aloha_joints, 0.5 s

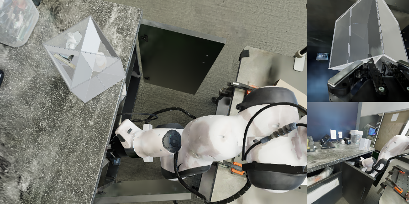R joints 16 87 -3 -77 -8 211 7, 730 212 147, 69 23 -69, -32 95 0, 16. Camera 533 205 1208, 6 -20 -98, -96 -30 0
[0.276, 1.510, -0.055, -1.341, -0.139, 3.679, 0.114, 0.18]

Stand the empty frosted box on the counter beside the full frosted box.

[0.274, 1.519, -0.051, -1.322, -0.122, 3.661, 0.113, 0.00]
